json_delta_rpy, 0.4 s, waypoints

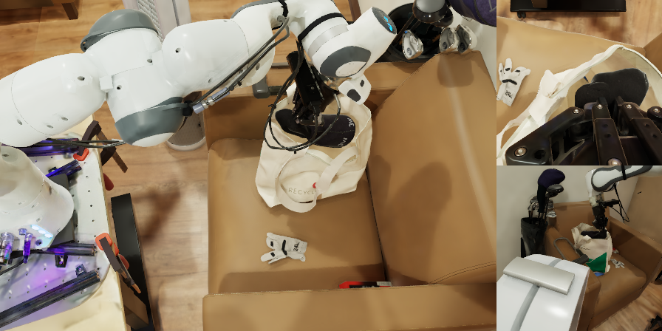R 633 50 120, -48 3 -88, 3 100 2, 10. Camera 360 -536 1112, 12 45 -89, 96 -28 -1

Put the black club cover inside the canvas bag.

{"arm": {"position": {"x": 5.0, "y": 0.8, "z": -107.8}, "rotation": {"roll": -0.4, "pitch": 0.5, "yaw": -0.1}, "grip": 0.01}}
